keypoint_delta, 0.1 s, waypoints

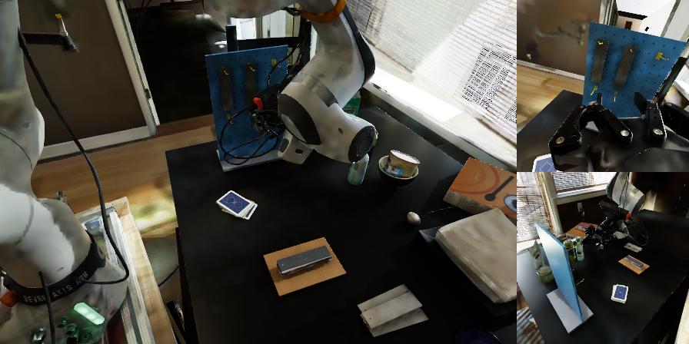R 6 360 682, -47 23 85, 83 -20 52, 62. Camera 626, -2 65 76, 100 2 0

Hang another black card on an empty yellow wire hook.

R504498485502523486486518491
